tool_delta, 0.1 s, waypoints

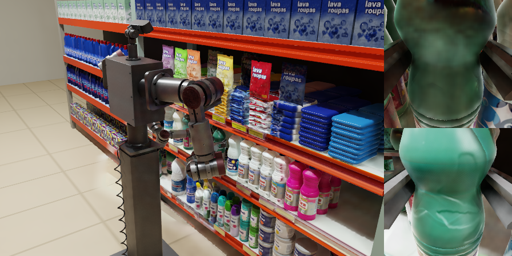R 154 719 1771, 44 10 89, 89 1 -45, 62. L 160 724 1919, 91 10 40, 40 0 -91, 64. Camera 892, 0 34 94, 100 0 0

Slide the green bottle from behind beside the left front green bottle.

R500499500502500500460 L502500499498500500460
